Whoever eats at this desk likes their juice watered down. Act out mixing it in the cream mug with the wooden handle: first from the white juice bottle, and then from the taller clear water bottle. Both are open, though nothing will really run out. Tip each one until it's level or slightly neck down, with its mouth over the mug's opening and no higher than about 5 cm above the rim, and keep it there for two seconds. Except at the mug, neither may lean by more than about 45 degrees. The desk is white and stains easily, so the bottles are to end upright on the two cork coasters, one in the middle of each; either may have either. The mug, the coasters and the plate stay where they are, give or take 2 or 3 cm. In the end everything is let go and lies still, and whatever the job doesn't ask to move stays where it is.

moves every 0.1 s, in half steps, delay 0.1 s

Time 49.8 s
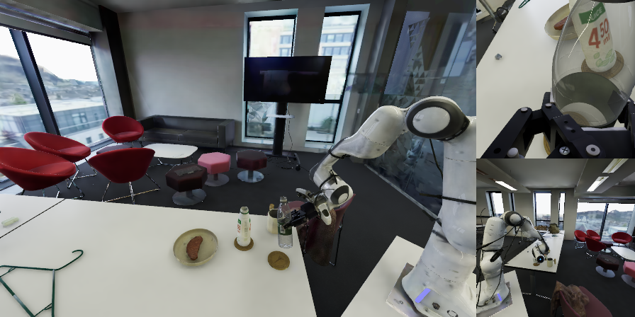C522 R548653423412543480494533594057e641522392

R481490427547458512490
R483496431544460510490
R485510437538466508490
R485520441532468507490
R490536455520478503490
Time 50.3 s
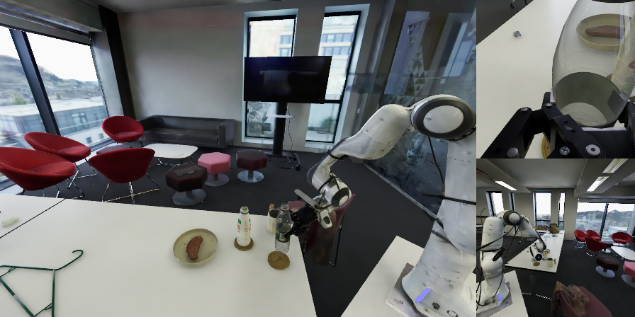C522 R545651411414542472471504595057e640521389

R491550470510486500490
R493556484504494498490
R492558492
R490550498
R486540499
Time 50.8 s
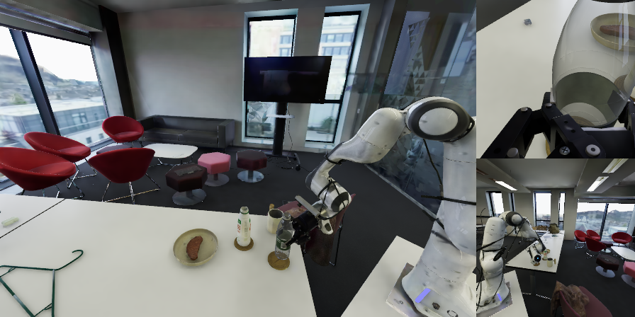C522 R546657407415543470466499594057e638522390

R482530503
R482524503
R482520503
R484518503
R484516503
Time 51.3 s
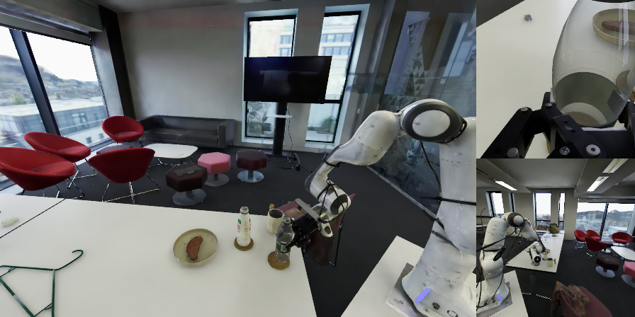C522 R546660407415544470466499594057e636524392

R484516503
R486514503
R490512502
R496508502
hold
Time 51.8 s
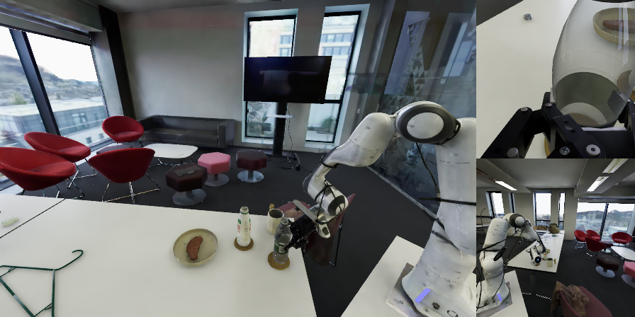C522 R543662407416543469465499594057e634526393

hold
R502494502
R502494500
R502494498
R502494498
R502494498
R502494498
R502494498
R502496498
R502496498
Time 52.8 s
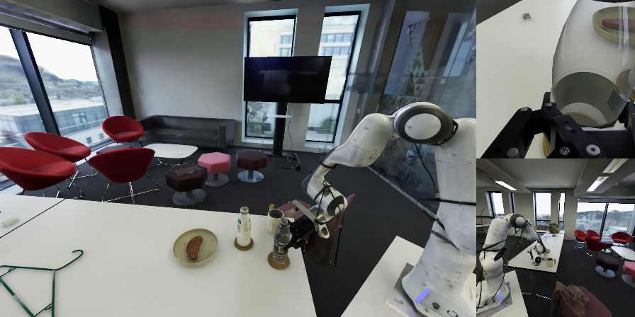C522 R543662407415543469465500594057e633526393

R502498498
R504498498
R504500498
R504500498
R504502498
R504502498
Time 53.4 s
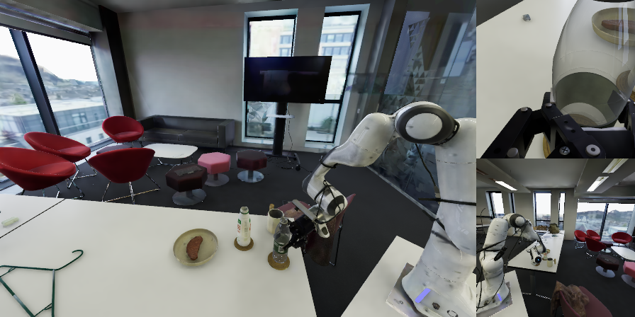C522 R543661407415543469465500594057e633526393

hold
hold
hold
hold
R500500500500498500529
R500500500500498500529
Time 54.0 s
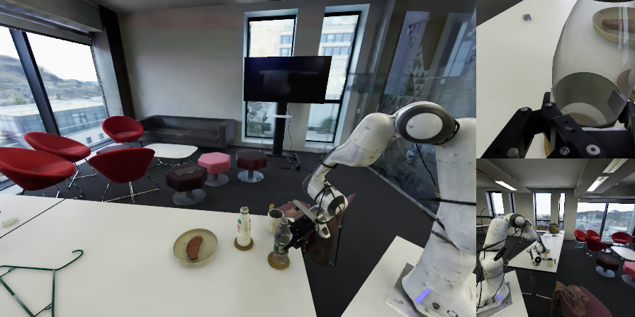C522 R544661407415543469465500594057e634526393

R500500500500498500529
R500500500500498500522
R510494504500500500513
R522490509
R553472520
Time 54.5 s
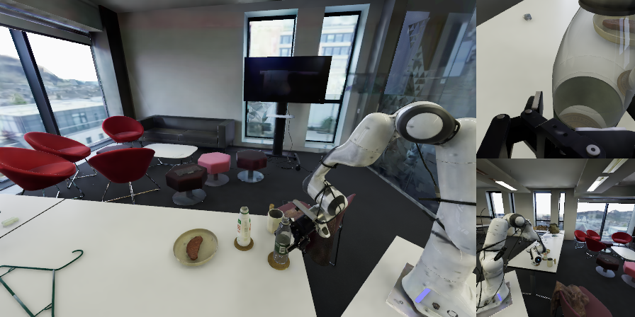C522 R544661407416544469465500594086e635525392

R581454530
R598428539
R606408539
R591404530
R573406517
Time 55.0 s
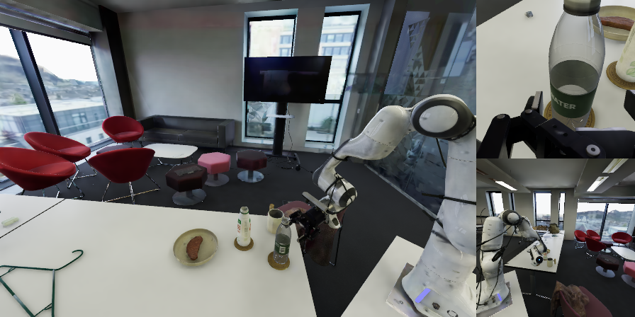C522 R560652415416545469465500594086e645519389

R550426506
R532444499
R518466495
R510484496
R506494498
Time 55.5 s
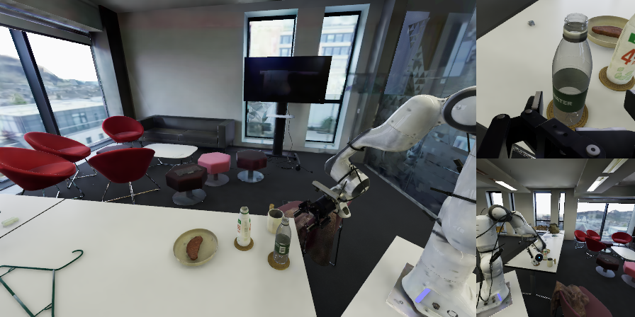C522 R566642416416544469465499594086e656514381

R504498500
R504498502
R502498504
R502496504
hold
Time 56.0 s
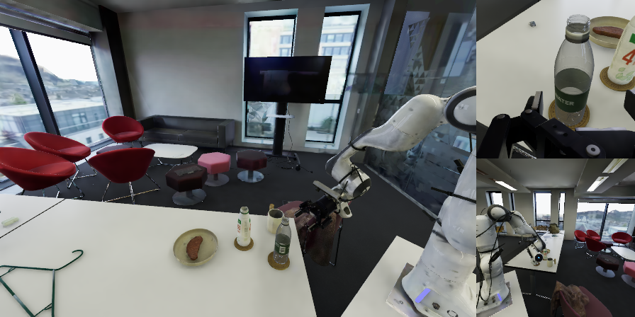C522 R567642416415544469465500594086e657514381

hold
hold
hold
hold
hold
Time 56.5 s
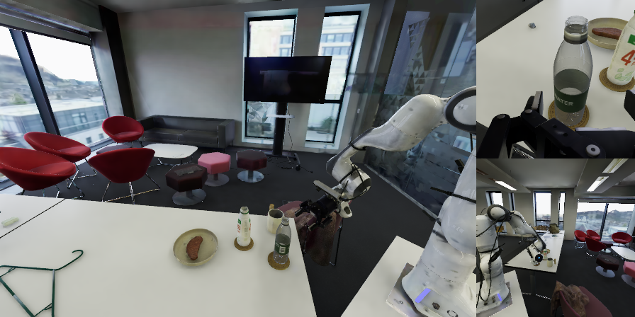C522 R567642416415543469466500594086e657514381

hold
hold
hold
hold
hold
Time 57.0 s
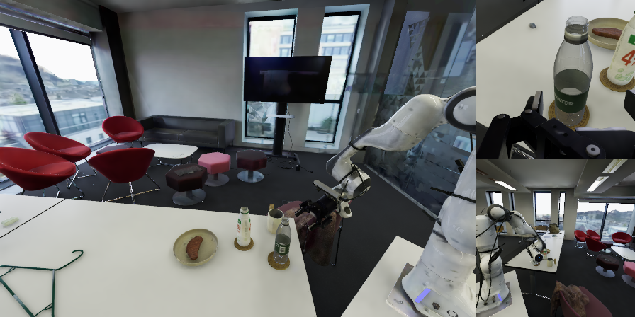C522 R567642416415543469465500594086e657514381

hold
hold
hold
hold
hold
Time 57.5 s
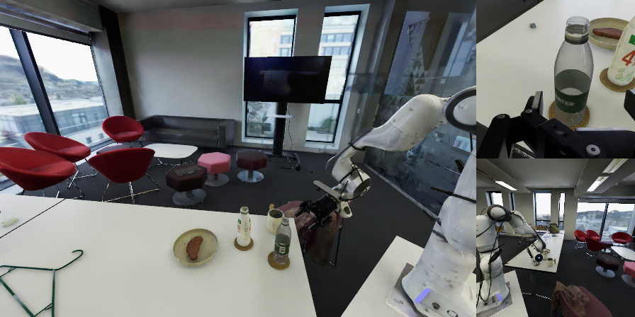C522 R567642416415543469465500594086e657514381

done
